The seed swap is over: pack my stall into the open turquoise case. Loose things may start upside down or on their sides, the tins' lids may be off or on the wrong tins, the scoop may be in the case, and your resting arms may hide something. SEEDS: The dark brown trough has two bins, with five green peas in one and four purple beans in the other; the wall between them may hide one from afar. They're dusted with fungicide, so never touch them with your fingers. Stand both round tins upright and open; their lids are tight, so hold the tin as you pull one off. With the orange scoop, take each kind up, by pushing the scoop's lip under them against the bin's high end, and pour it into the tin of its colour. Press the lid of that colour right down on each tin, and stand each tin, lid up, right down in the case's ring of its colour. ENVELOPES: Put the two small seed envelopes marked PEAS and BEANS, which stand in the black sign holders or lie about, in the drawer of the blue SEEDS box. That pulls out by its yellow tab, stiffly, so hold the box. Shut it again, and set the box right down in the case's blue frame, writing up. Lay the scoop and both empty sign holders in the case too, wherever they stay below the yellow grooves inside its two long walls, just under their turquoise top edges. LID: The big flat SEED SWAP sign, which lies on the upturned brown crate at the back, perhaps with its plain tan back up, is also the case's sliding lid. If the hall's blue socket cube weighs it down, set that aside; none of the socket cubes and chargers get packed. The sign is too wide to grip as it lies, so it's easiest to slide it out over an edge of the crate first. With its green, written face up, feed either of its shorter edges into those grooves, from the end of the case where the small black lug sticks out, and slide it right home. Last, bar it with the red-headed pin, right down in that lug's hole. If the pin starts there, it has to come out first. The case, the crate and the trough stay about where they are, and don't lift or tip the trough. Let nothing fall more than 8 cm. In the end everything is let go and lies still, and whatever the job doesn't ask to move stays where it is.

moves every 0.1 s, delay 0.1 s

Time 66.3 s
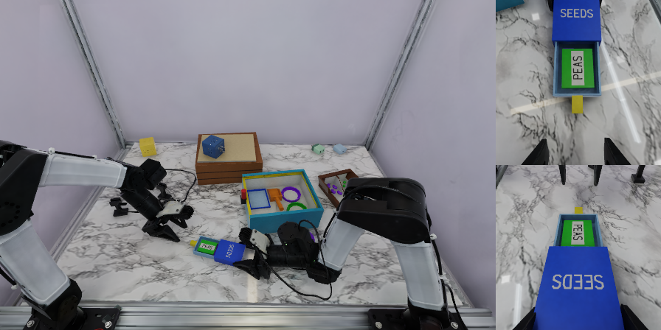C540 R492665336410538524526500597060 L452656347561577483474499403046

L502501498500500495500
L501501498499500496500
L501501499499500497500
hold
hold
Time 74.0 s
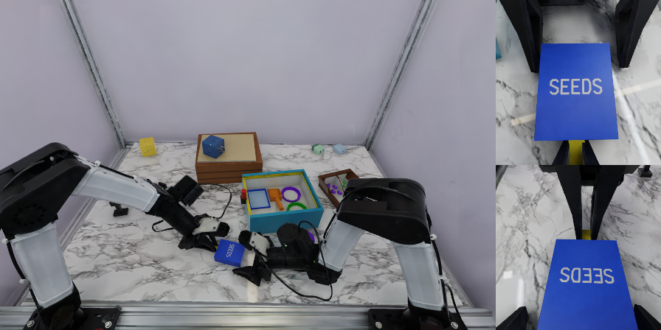C540 R492666334411540522524500597081 L476665340563576483474500403011

R498494505501502502500 L499501498497500498490
R498494505500502502500 L498496497496500499490
R498495505500502502500 L496492495495500500490
R510492503500503501500 L498481498496499499490
R522490500499504500500 L500470501498498497490
R536486496498504497500 L498467501500491495490
R542482493497504496500 L496466500502484492490
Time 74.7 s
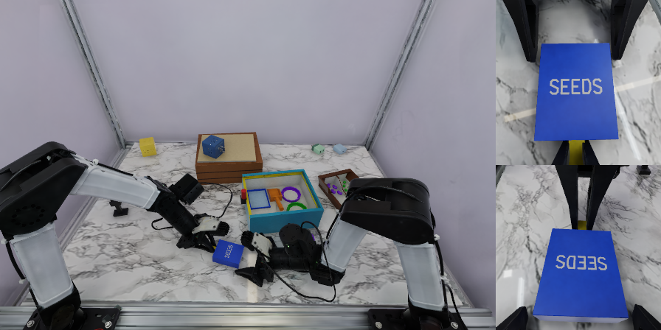C540 R497666333413543522525501597081 L474663339559579481476494403011

R535480495497504497500 L498468502504483490490
R522467498499504500500 L498475498503482490490
R509453502501505503500 L502478498503481489490
R503439505503506505500 L503479496503480489490
R508435511505508509500 L506477494503481488490
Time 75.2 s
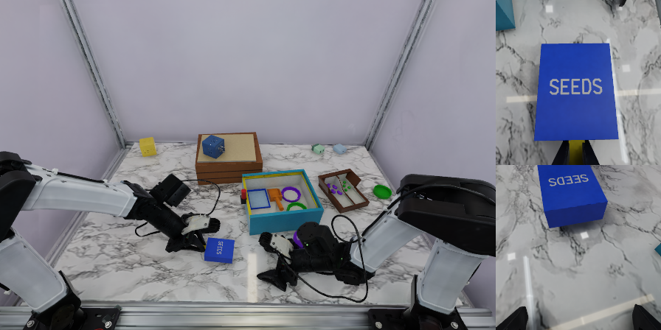C540 R511662330421556524532504595081 L467659336560580495499495400011

R517440515507511511500 L510475496504481488490
R523446517507512512500 L512476497504481488490
R532461517506514511500 L512479497504480488490
R534467518507515511500 L513480499504479488490
R533472517507514511500 L515480501504478488490
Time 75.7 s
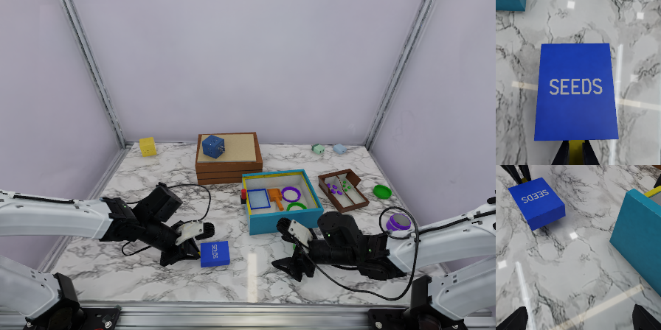C540 R524652332425556536545504589081 L465658330558581509520497402011

R518472514508509511500 L517479502504475487490
R502469513508505512500 L519478502504472486490
R490467511509501512500 L522479501504469485490
R487467510509500513500 L524479500504467485490
R486466510509500513500 L527481500504465485490
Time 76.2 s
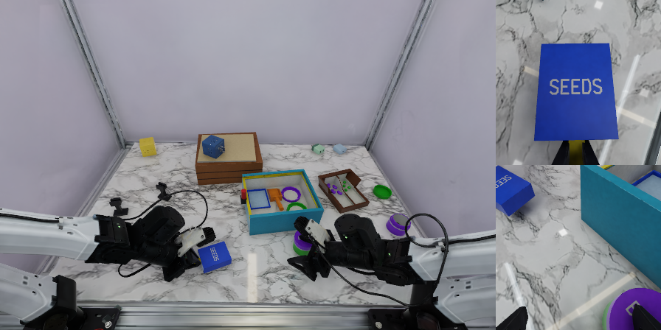C540 R532654334430557542553504585081 L468657325552581527546500411011

R486466510509500513500 L528483501503464485490
R486466510509500513500 L532485504503462485490
R486467510509500513500 L537482507503462484490
R487469509509500512500 L540482508504462484490
R488473508508500510500 L539486509503463485490
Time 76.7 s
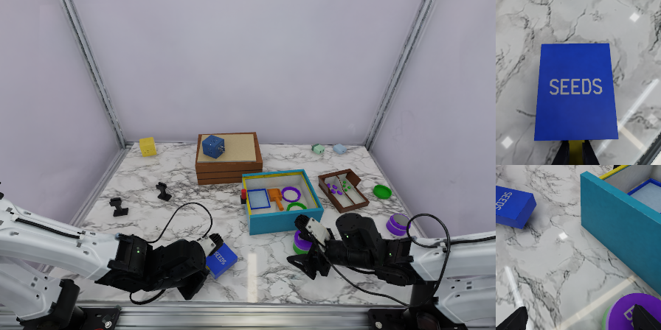C540 R531651335427553543553503585081 L475659321539579547574504433011

R490479506506500508500 L536489510503467486490
R493484505505500506500 L531490511502472487490
R494488503503500504500 L525489511502478487490
R496493502502500503500 L522489509502482488490
R498496501 L518492507502487489490
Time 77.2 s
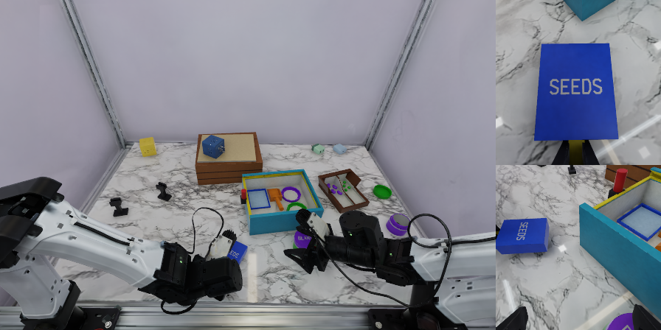C540 R529646336424546546553503585081 L484660324526577559591502458011

R498498500 L517494505502491490490
L515496504502493490490
L516496504502495491490
L519496504502495490490
L519494504502496490490
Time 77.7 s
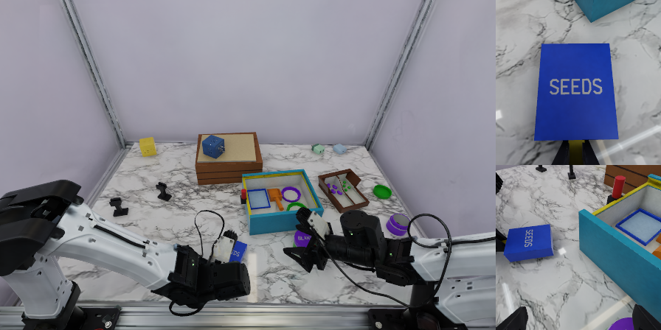C540 R528645337424545547553503585081 L485663324521576561593502464011

L518491503502497490490
L517489503502498489490
L517487503502498489490
L517487503502498489490
L517487503502498489490
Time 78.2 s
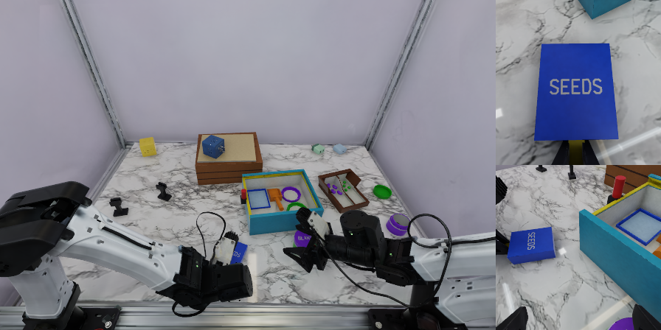C540 R528645337424545547553503585081 L486663325521576561594502466011

L516488503502499490490
L514489502502499491490
L511491501501500494490
L507494500501500496490
L504495500
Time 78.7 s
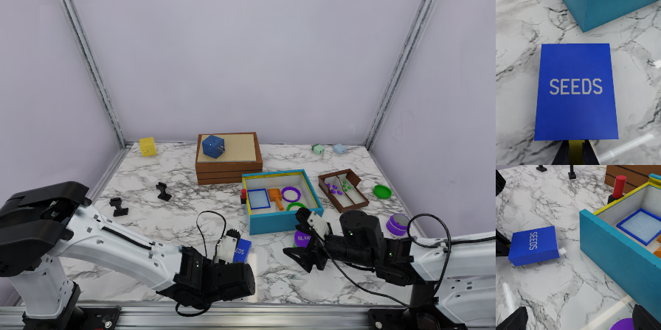C540 R528645337424545547553503585081 L489661325526573563594496467011

L501498500
hold
hold
hold
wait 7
L498501499
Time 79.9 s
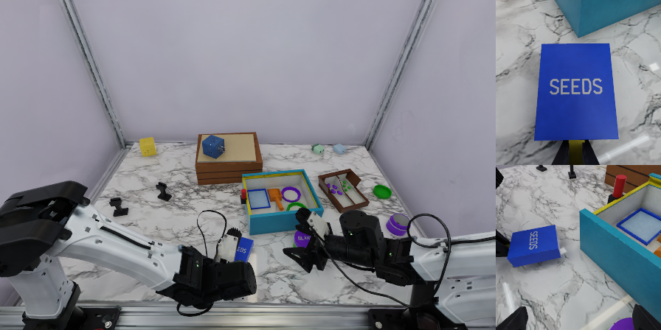C540 R528646337424545546553503585081 L490661325527573563594494467011

L498501500
L497504502499499502490
L497508504499499503490
L497513504499499504490
L498519503499499506490
L498519502499499506490
L498518502499499506490
L498513502499499504490
L499509502499499503490
L499509502499499503514
L499509502499499503513
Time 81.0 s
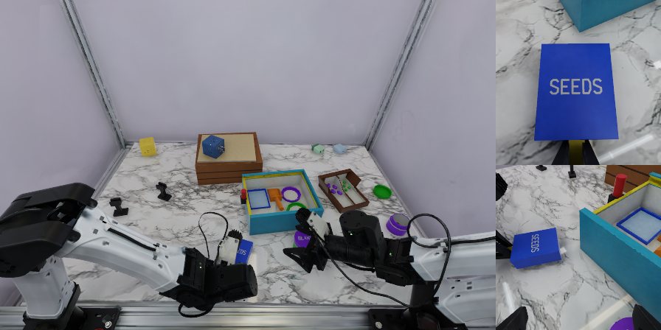C540 R528646337424545546553503585081 L490663325525574563594497467012

L498509502499499503512
L496509502499500503500
L495507502
L496504501
L496503501
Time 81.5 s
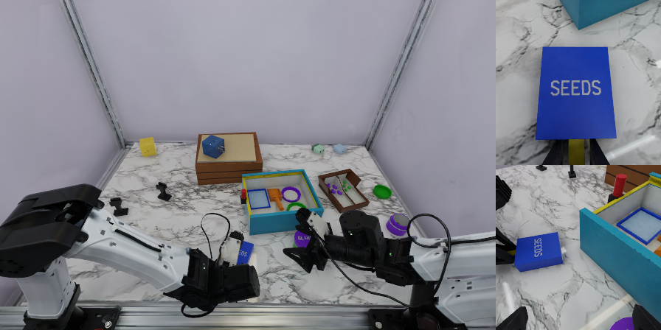C540 R528646337424545546553503585081 L491664326524574563594498467023

L497503500
R503506500498501497500 L497503499
R507511500496503495500 L497503499
R508509499492509493500 L491496490499503501500
R508504498488516492500 L486489482500505501500
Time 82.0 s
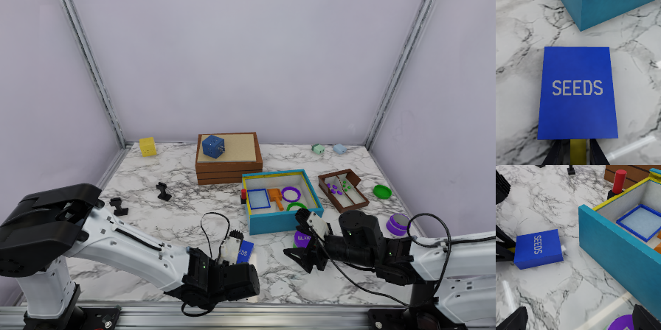C540 R529647337426549547555503583081 L490664326523574563595498467023

R502494496487520493500 L480476478500505502500
R499488498488524495500 L481459478500504501500
R503492500489523495500 L486456480500504500500
R504500500490523494500 L485455491
R504506500489522492500 L486455500
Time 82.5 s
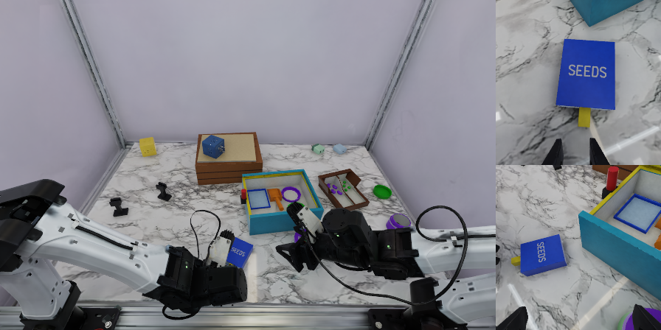C540 R524640334437557553570510571081 L482655321523575562593502463023

R500506497490521492500 L488450505
R503505499493517494500 L495458503
R502504499493517495465 L493457506
R501505498493517495465 L489459507
R494504496492518494477 L486453509
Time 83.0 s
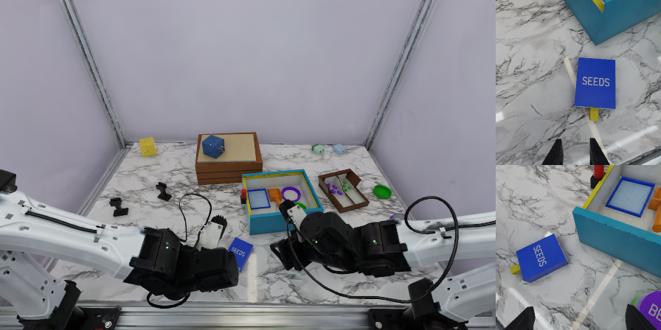C540 R519640331451567557582513555047 L478641324522575562593503464023

R491503494492518494500 L484447510499502499500
R492505494491519494500 L483445510499503498500
R494507494491520493500 L481449509499503499500
R495509493491520492500 L478452508499504500500
R495509493492520492500 L477454508499504500500
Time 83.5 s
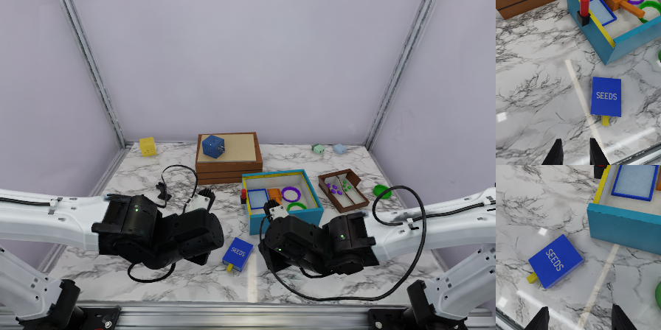C540 R509640328464575556591516538047 L471624329523575562594501465023

R496510493492520491500 L476454508499504500500
R497510494492520491500 L474454508500504499500
R497511494492520491500 L474455508501504499500
R498511493493519491500 L472457508502504498500
R498512493493518491500 L471459509503504498500
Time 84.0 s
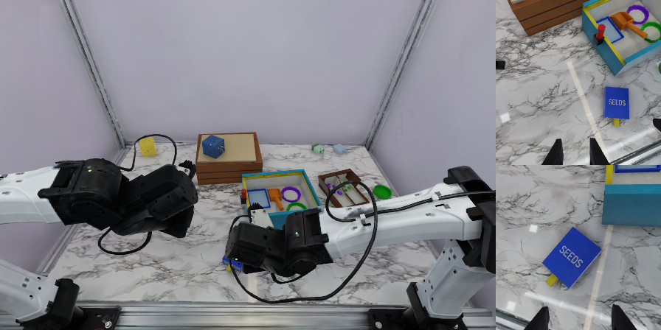C540 R500641325477581553597515519047 L462610334523574563594500465023

R498513492492518491500 L470460509503504498500
R498513492492518491500 L470461509503504498500
R499514493490518491500 L469463508504505497500
R501516493489517490500 L467466508504505496500
R503517493489517490500 L467469507504506496500
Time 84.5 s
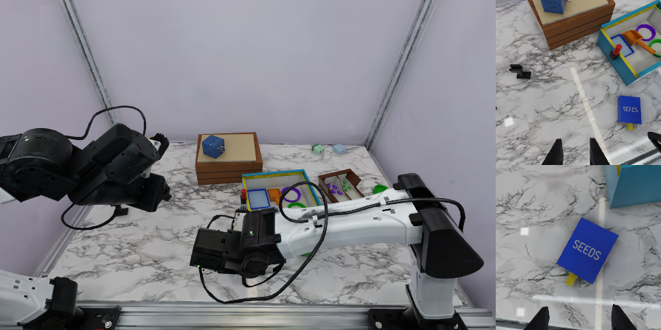C540 R490644322490587548599514497047 L447597340524571566594500466023

R505518494489517490500 L466472507505506496500
R507519495489517490500 L467475507506507496500
R509518496489517490500 L468478506506508497500
R510519499489517491500 L468487504507508497500
R510519501489516491500 L470497503508509498500
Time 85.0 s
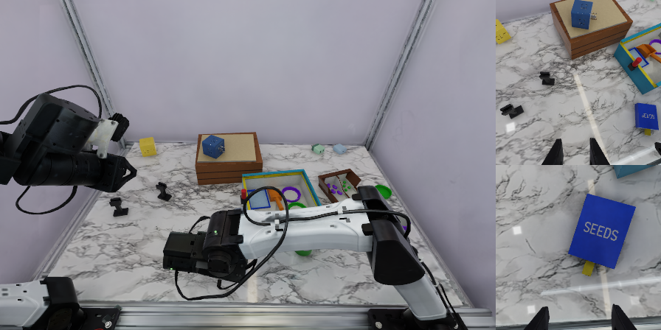C540 R484649319498592539597511479047 L428591344523567571595499469023

R511519503490516492500 L473504503508509498500
R515515504492512492500 L479510503509509497500
R518510502494508492500 L485513503510510496500
R520506501496505492500 L490518503510511497500
R518503501497503493500 L498509503510511497500
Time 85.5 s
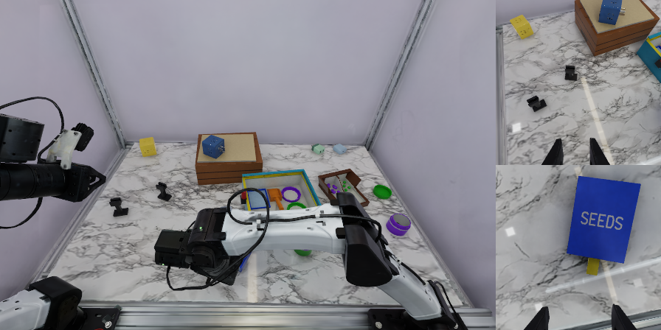C540 R483652320503594534595508469047 L413600343520565573596500474023

R516504502498503493500 L505504502511511497500
R516504502498502493500 L510502502511511497500
R514503502498502494500 L507505502510509497500
R511503502499501495500 L504504503509506497500
R507503502499501497500 L505499504509506497500
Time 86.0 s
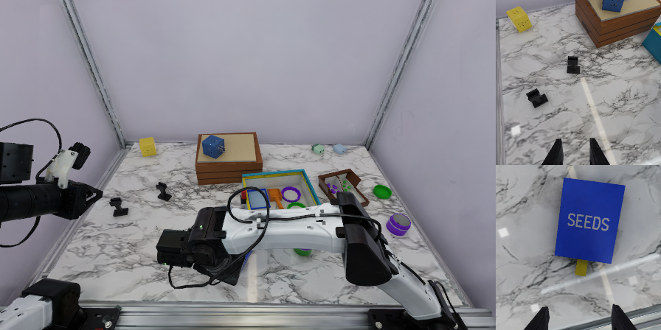C540 R486653320507595532594504467047 L410608342522563574596500471023

R503503500 L507497504509506498500
R501502499 L507495504509506498500
L506495505509505498500
L505495505508505498500
L505496505508505498500
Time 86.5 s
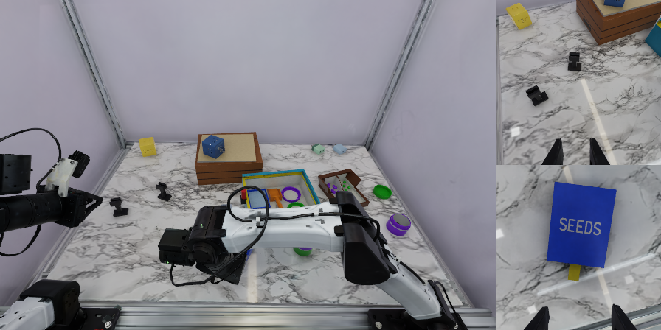C540 R487653321509595531594502466047 L409612341523562575596500471023

L506494505508505498500
L508492505508505498500
L509488506508505498500
L509487506508505498500
L509488506508505498500
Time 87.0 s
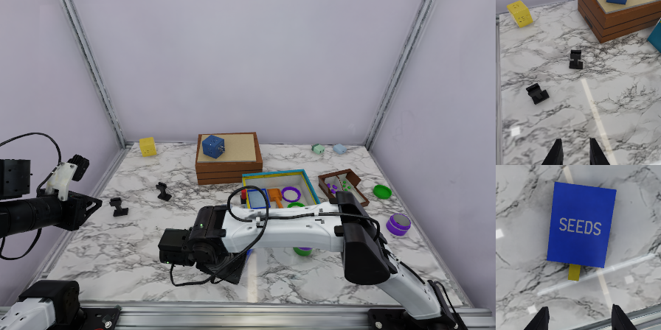C540 R487653321509595531594502466047 L409613341523562575596500471023

L508488506508505498500
L507489505507505498500
L506492504505504498500
L504495502503503499500
L501498501
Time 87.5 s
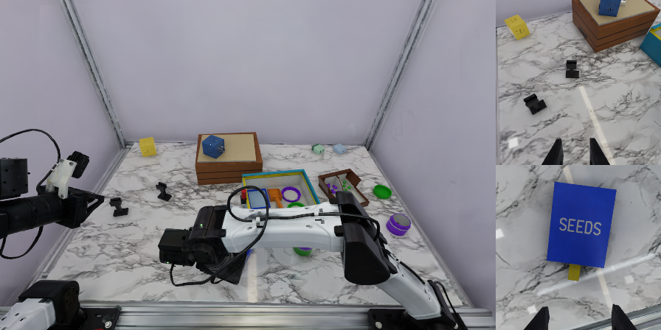C540 R487653321509595531594502466047 L411610342528556578594500466023

hold
hold
L498502500
L498502500
L498502500
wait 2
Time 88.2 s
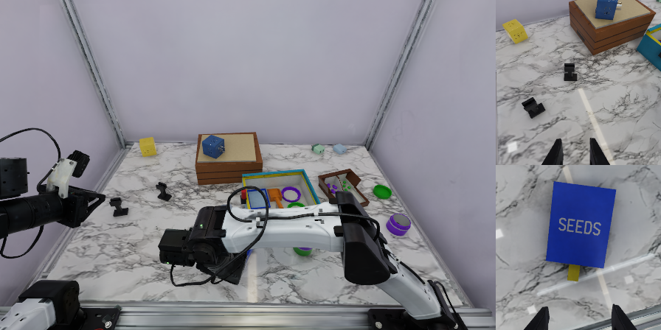C540 R487653321509595531594502466047 L411610342528556578594501466023

hold
hold
R499509505500505500500
R499517509500509500500
R498522511500511500500
R498523511500511500500
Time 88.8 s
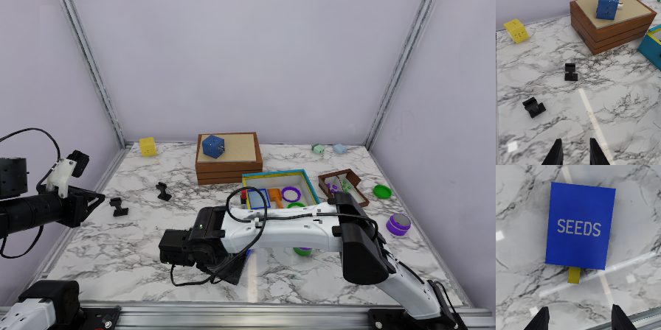C540 R487656322511594531592501461047 L411610342528556578594501466023

R497519509500508501500
R496512506500505502500
R497509504500502502500
R499510503
R502512503
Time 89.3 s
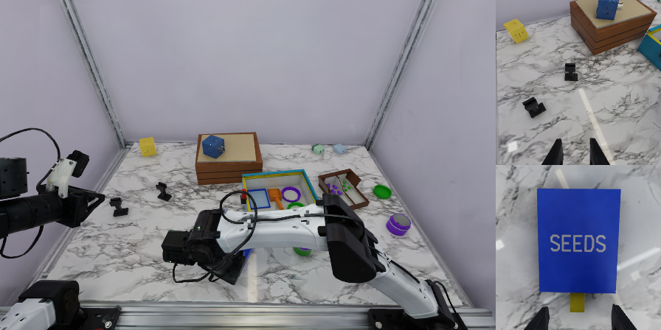C540 R487662324513594530590502456047 L411610342528556578594501466023

R501511504
R501510504
R499506503
R499503501
hold
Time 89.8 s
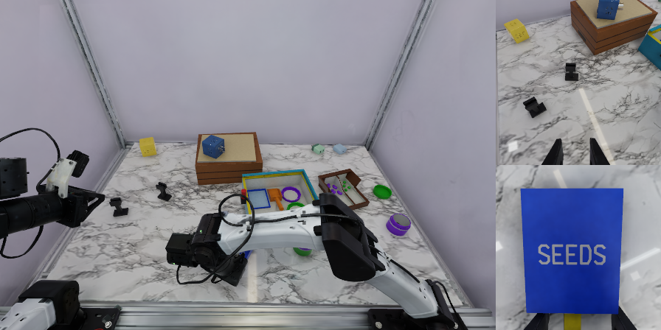C540 R488665325513594530589502455047 L411610343528556578594501466023

hold
hold
hold
R500500500500500499460
R500500500500500499460
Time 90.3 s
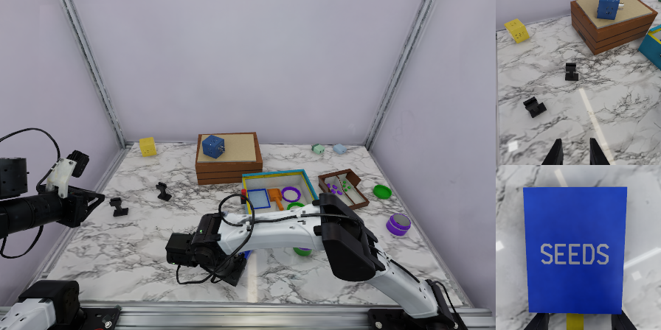C540 R488665325513594530589502455032 L411610343527556578594501466023

R500500500500500499469
R500500500500500499489
R500500500500500499490
R500500500500500499490
R503495499499500498490
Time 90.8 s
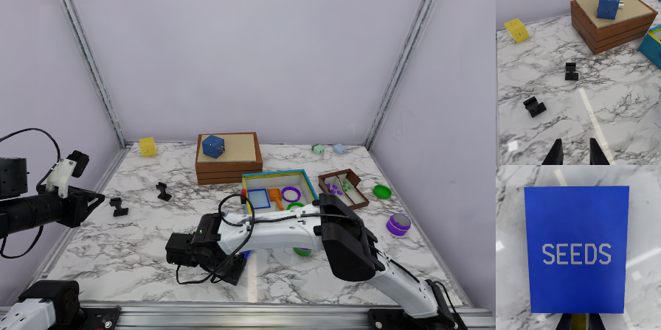C540 R488665325513594530589502455011 L411610342527556578594501466023

R506490499499500497490
R508480499499499496490
R508470500500499496490
R499453493502491499490
R493441486504483501490
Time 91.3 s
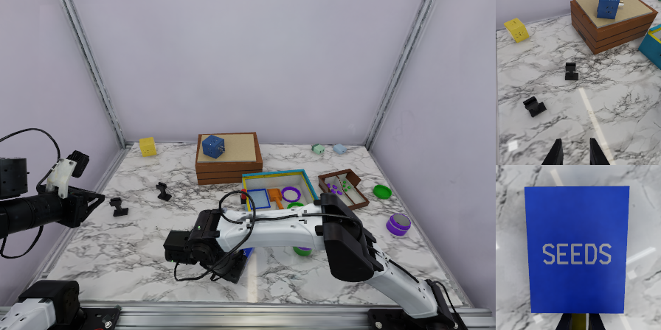C540 R488658325515595529590499456011 L411610342527556578594501466023

R494432495505477503490
R496422505507473505490
R503415523509472508490
R504426526509479508490
R507426536510480510490
